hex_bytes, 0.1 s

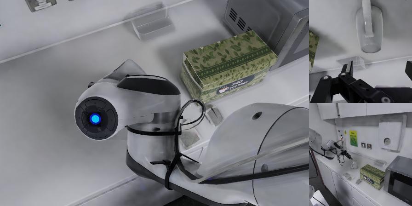R -90 627 423, 0 73 68, -100 0 1, 88. Camera 785, 0 86 50, 100 0 0

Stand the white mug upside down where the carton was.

8097FD80E800800800000
